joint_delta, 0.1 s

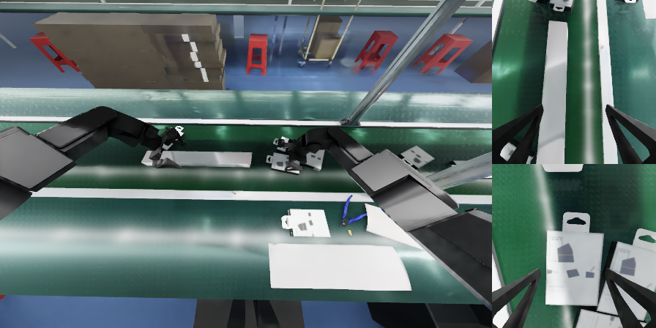R joints -36 27 41 -63 -27 60 53, 567 -174 38, 6 33 -94, 98 -18 0, 99. L joints 47 -52 -59 72 32 -71 -17, 522 277 138, 0 -58 -82, -100 -1 0, 98. Torso joints 39. Base. Camera 219 23 590, 51 0 -86, 0 -100 0

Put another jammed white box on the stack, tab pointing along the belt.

R500500500500504500498501 L500500500500500500500502 B500500500
